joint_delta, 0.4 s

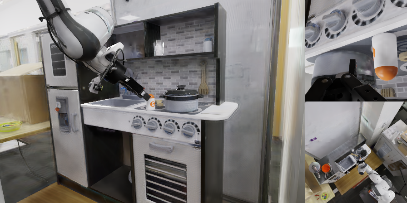R joints 3 24 -6 -121 -104 157 130, 661 -64 53, 60 -44 -67, 58 81 -1, 71. Camera 114 -472 145, 81 56 -16, 56 -83 -4

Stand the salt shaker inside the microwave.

R487554499553486517510499
